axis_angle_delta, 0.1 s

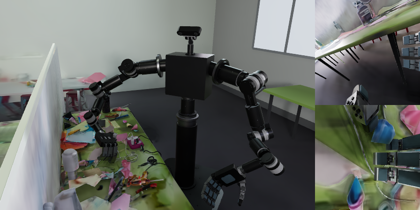R 481 -330 15, 11 -14 -98, -92 -38 -5, 17, tips -110 -67 130, -110 -111 119, -67 -106 120, -45 -124 113. L 472 434 -15, 88 34 -33, 33 -94 -9, 114, tips -111 41 144, -161 175 130, -135 196 130, -109 216 121. Base. Camera 1520 573 878, -83 -44 -34, -47 88 0

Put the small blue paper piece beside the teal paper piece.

right position: 0.7 1.2 2.2; rotation: 0.45 0.89 0.06 0.4; gripper: 1.5; thumb: 0.0 0.0 0.0; index: 0.0 0.0 0.0; middle: 0.0 0.0 0.0; ring: 0.0 0.0 0.0
left rotation: 0.29 0.55 -0.78 0.1; thumb: 0.0 0.0 0.0; index: 0.1 -0.1 0.0; middle: 0.0 0.0 0.0; ring: 0.1 -0.1 0.0
base: 0.0 0.0 0.0
